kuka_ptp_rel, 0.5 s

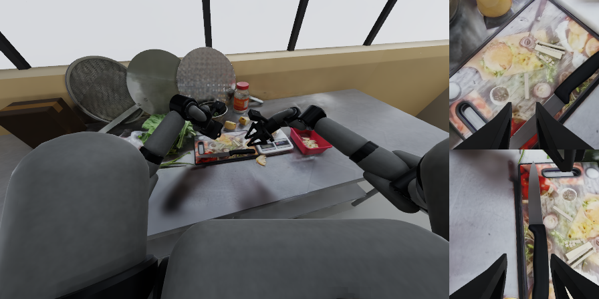R joints -27 43 -28 -111 9 22 -73, 510 -44 112, -6 73 -68, 99 11 2, 42. L joints -20 29 -16 -124 44 82 4, 549 91 118, 48 -34 -81, -58 -82 1, 23. Torso joints 635. Base. Camera 64 60 523, 69 0 -72, -1 -100 0

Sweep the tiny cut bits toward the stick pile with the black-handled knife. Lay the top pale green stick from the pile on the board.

R: PTP_REL {A1 0.00, A2 0.00, A3 0.00, A4 0.01, A5 0.27, A6 0.14, A7 -0.33}
R: GRIP(42.8)
L: PTP_REL {A1 0.00, A2 0.05, A3 -0.13, A4 0.09, A5 0.20, A6 0.13, A7 0.29}
L: GRIP(23.3)
